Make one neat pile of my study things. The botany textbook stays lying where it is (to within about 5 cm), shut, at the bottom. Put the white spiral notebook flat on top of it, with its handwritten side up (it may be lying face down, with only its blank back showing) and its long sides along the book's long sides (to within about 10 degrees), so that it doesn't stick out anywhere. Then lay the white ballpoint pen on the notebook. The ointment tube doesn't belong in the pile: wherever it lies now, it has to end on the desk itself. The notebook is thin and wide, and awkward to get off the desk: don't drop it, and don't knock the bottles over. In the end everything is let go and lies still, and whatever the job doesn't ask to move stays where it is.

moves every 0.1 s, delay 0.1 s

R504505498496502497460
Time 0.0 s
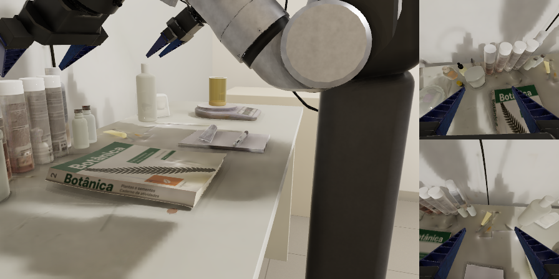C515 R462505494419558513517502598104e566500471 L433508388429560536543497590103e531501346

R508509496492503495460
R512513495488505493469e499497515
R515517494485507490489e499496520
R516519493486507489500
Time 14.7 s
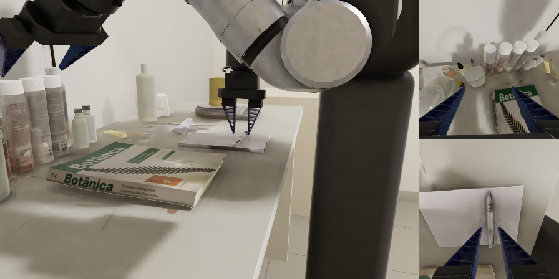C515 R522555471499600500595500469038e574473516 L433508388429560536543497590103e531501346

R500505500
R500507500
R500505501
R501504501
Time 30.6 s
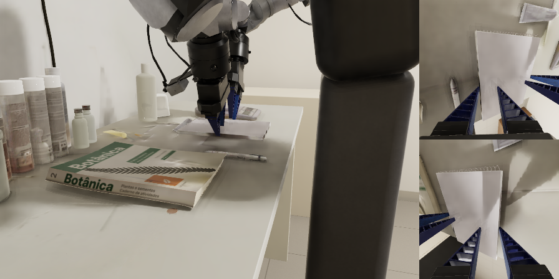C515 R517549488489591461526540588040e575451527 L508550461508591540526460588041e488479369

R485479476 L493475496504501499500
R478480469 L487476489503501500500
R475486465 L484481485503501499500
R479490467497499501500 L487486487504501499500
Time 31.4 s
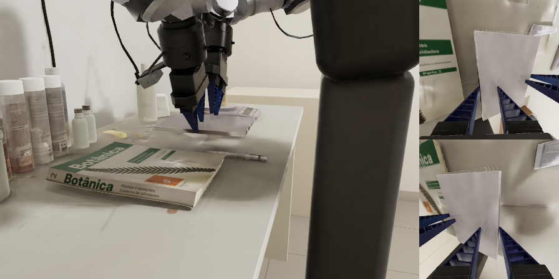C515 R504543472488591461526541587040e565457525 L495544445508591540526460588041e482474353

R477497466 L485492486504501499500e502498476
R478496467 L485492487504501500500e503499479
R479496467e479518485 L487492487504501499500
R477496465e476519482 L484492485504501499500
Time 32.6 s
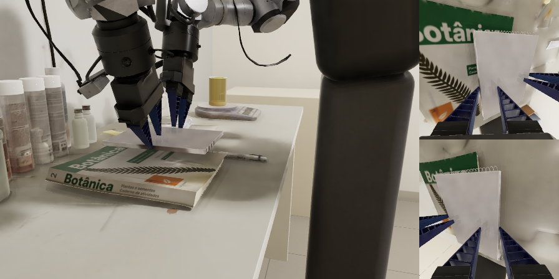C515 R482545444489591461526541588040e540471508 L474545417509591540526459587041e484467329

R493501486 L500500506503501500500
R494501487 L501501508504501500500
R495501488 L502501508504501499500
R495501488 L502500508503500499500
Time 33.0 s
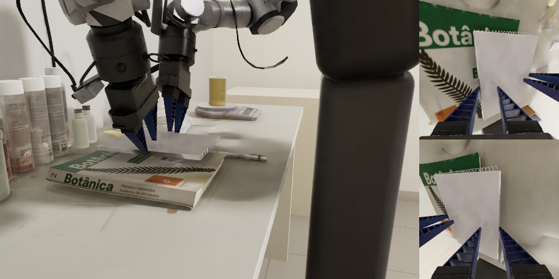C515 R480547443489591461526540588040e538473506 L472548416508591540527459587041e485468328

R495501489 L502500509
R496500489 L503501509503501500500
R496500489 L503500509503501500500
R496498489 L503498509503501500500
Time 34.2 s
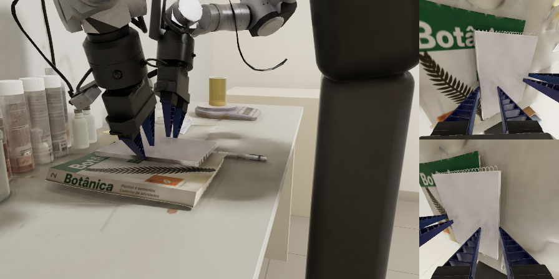C515 R479550442489591461526541588040e537474504 L471550414509591540526459587041e485469328

R500499499 L502500502503501500500
R502498504 L501499497503500500500
R502497509 L499499492
R501499507495501502511 L497487488
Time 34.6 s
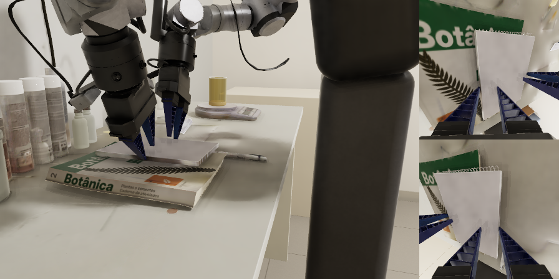C515 R480550442488590459525543587038e539474505 L471550414509590543527457586039e486468326

R500502502491501503512 L496475488
R501504501489501503507 L494470484
R499503503489501503500 L493472479
R499503503488501503500 L493474475
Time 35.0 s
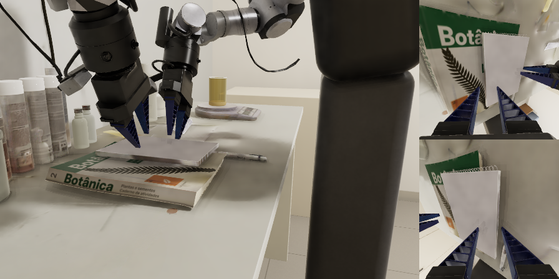C515 R480550443485585449523553582049e543475507 L470542408509590543526456586039e486464321

R498503501488501503500 L494481472
R499504500489502503500 L492486468
R498503497488502503500 L492489466e513488479
R499502499493501502500 L494493480e509495488
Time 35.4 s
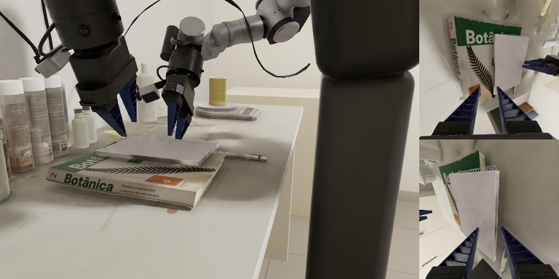C515 R480552442481573434520568570049e549479506 L466533395509590543527456586039e489455311

R498502497493501502500 L496494479
R496500492490500503500 L494491472
R497503491488501502500 L490489466
R497502495493501501500 L494493480
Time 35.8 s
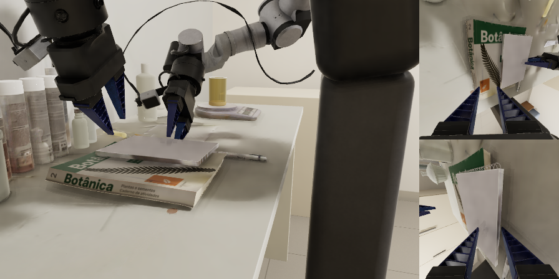C515 R479552440479565427517576562049e550482504 L464530386509590543527456586039e493451306

R498502496494502501500 L494495482
R497499493492501503500 L495493479
R499499496494501501495 L494495483
R499496501498501500495 L498499495
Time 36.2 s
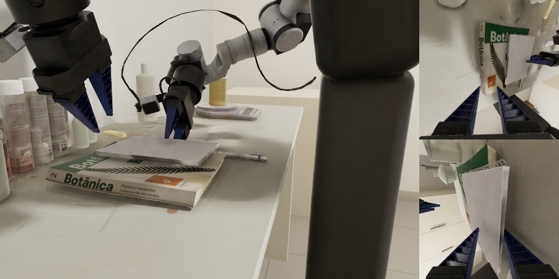C515 R478553437476555420515584553048e550485500 L462527376509590543527456586039e496445302

R499491502500500500491
R500489502500500500494
R500483501500500500490
R499477500499500500493
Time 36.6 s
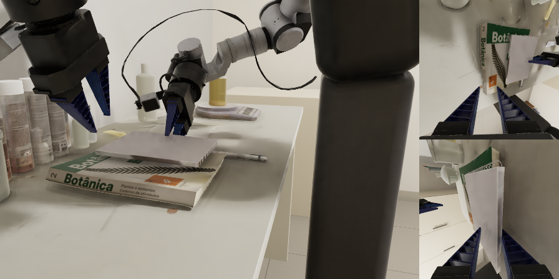C515 R478550437476554420516584552038e550484501 L461527375509590543527456586039e496445301

R497474497499500501488e506498506
R498474495500500501491e505498504
R499482496500500501495
R498486497500500501491
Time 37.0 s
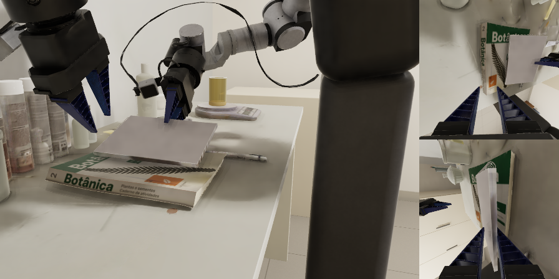C515 R478541436476554419516584552026e552483503 L461527376509590543527456586039e496445301

R498487496500500500491
R498488497500500501494
R498490497500500501482
R498491497500500500482
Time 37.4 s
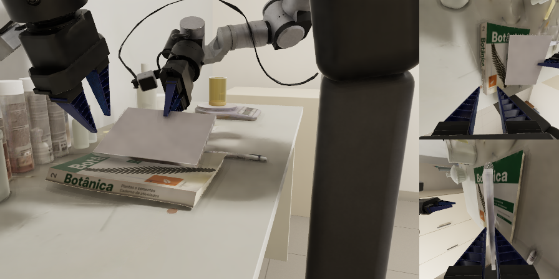C515 R478537434476554419515584552014e552482504 L461527376509590543527456586039e496445301

R498494499500500500489
R499498501500500500490
R500499502500500500491
R500496502500500500491
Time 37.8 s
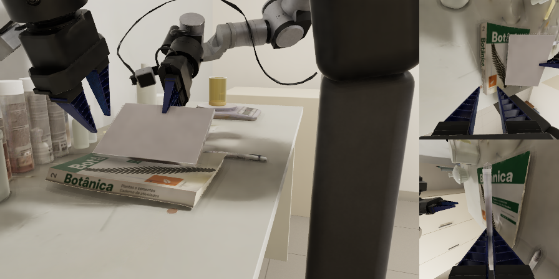C515 R477535433476554419515584552009e552482504 L461527376509590543527456586039e496445301

R500494502
R500493501
R499491501
R499491501
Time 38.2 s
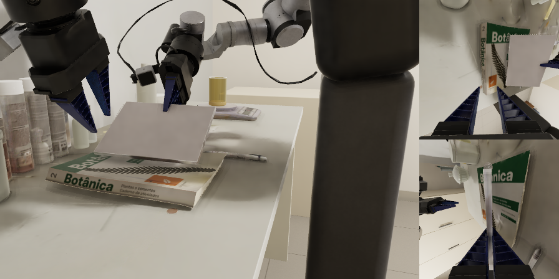C515 R477533433477554419516584552009e552481505 L461527376509590543527456586039e496445301

R499493501
R499496500
R499497500
R499497500
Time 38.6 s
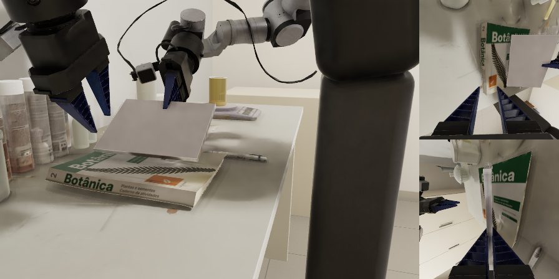C515 R477532433476554419515584552009e552481506 L461527376509590543527456586039e496445301

R499497500
R499497500
R499498501
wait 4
R499486497499503495491
R498472493497507491491
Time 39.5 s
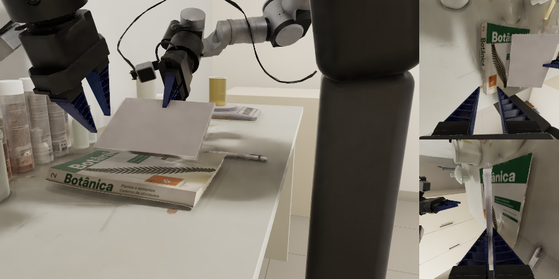C515 R477531433476554419518584551009e552480506 L461527376509590543527456586039e496445301

R497459489496508489491
R498455489496509486491
R497457490496510486491
R498464491495510486491
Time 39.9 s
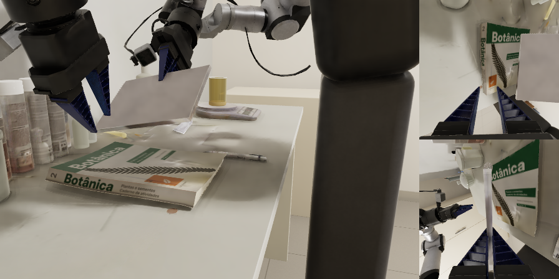C515 R476517430476555420538581544009e551476510 L461527376509590543527456586039e496445301

R499480494491518474491e501499501
R499494498488526463491e505504499
R500501499488528459491
R500500499487529458491
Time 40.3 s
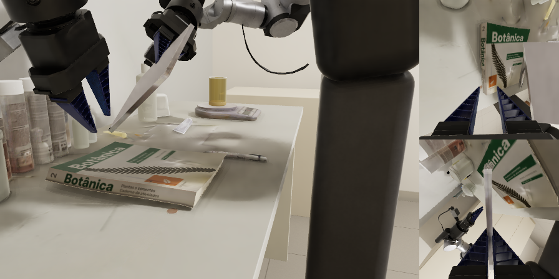C515 R476508428476554420581557514009e551474511 L461527376509590543527456586039e496445301

R501501499487529458491
R502503499487528458491
R502501499487528458491e507501501
R502501499487528458491e507501501
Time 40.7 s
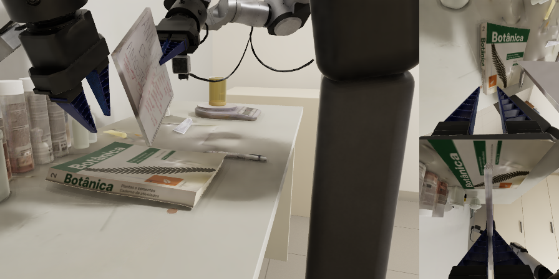C515 R475508428475555420596504473009e553473513 L461527376509590543527456586039e496445301

R500500499487528458491
R500501499488529458491
R501501499488528459491
R502500498487528458491
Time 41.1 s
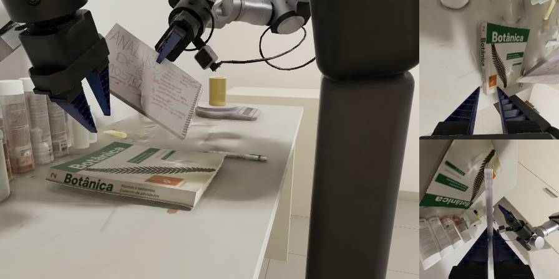C515 R476508428476555420550436441009e555472514 L461527376509590543527456586039e496445301

R500515494491520470491e500507495
R498529488495512483491e499518486
R500524490497506490491
R499524491498505491491
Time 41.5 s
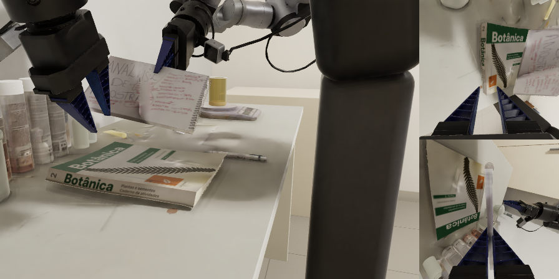C515 R475514426477555420506419442009e555474513 L461527376509590543527456586039e496445301

R497530489497507489491
R500530487497507490491
R499530488498506492491
R498533487498505493491
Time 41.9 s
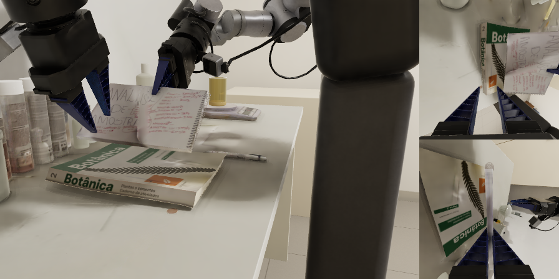C515 R474525422477555420490417445009e554479508 L461527376509590543527456586039e496445301

R500523491498503496491
R501515495
R499512495
R500510496500500500514
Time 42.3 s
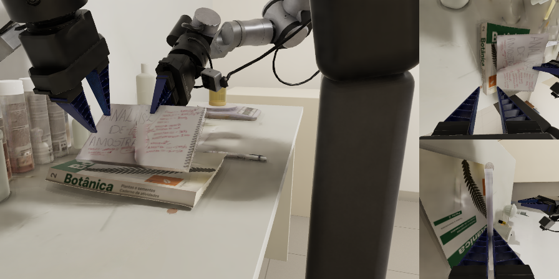C515 R474533419476555420485416447009e554482504 L461527376509590543527456586039e496445301

R501506498
R502509501500500499509
R503511503
R504517505500500499505
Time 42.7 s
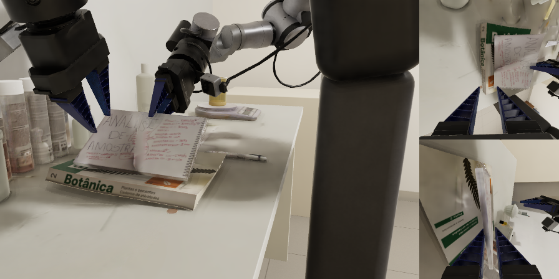C515 R474535419476555420485416447021e554484503 L461527376509590543527456586039e496445301

R504519506500500500505e506509491
R503517505e505508492
R501514504500500499505
R501512502500500499505
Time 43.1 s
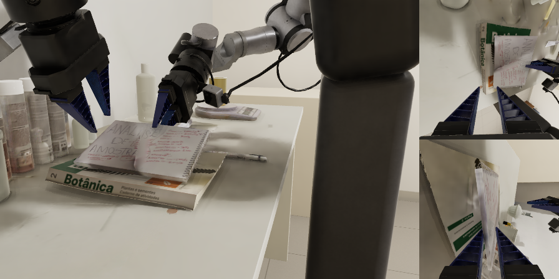C515 R475542421477555420485416447026e555486501 L461527376509590543527456586039e496445301

R501511501
R501509501
R501507501
R501506500
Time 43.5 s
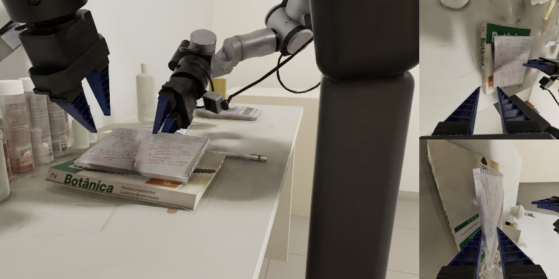C515 R475545422477555420484416447030e555487500 L461527376509590543527456586039e496445301

R501507500
R501508500
R501506500
R501503499
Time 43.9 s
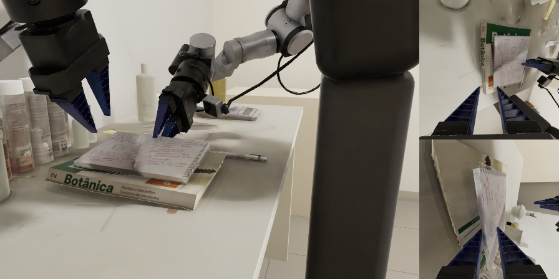C515 R475547422477555420484416447030e555487499 L461527376509590543527456586039e496445301

R501502499
R501501499
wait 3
R502501503
R503501507
R504501512
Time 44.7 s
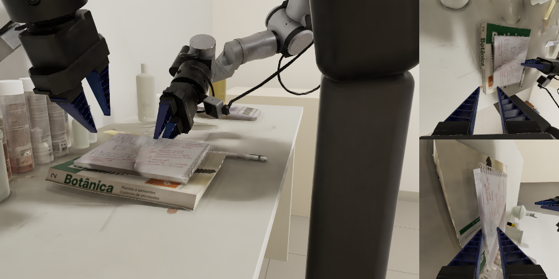C515 R476548422477555420484416448030e556487499 L461527376509590543527456586039e496445301

R504500515
R504500518
R505500519
R506490521 L509503509499501500500
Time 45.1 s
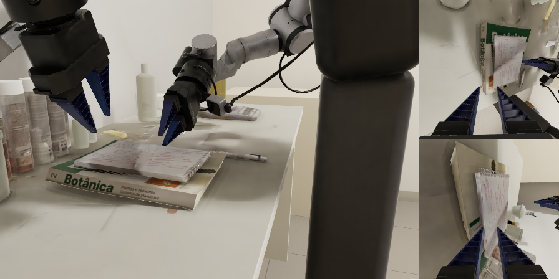C515 R477547428477555419485416448030e558486501 L461527376509590543527456586039e496445301

R506480522 L517506519
R506475524 L523506526499501500500
R507477526 L522506526498501501500
R508478528 L523506527498502501500
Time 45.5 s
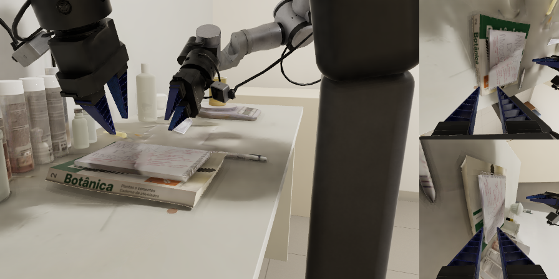C515 R480540437477555420484416448030e562482507 L468529383508591541527459587039e495448303

R504486517 L515503517
R505491520 L516503516
R508491528 L518506520498500500500
R508490537e512491508 L525507526498502500500
